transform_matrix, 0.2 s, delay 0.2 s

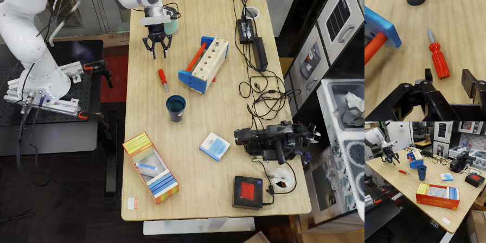R 463 147 86, 6 -73 -68, -99 2 -10, 46. Camera 508 -780 1244, 3 45 -89, 100 -6 0
matrix: -0.087 -0.995 0.056 0.463 -0.683 0.019 -0.730 0.147 0.725 -0.102 -0.681 0.086; gripper: 0.046

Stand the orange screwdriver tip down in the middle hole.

matrix: 0.134 -0.977 0.166 0.457 -0.629 -0.213 -0.747 0.114 0.765 -0.004 -0.644 0.075
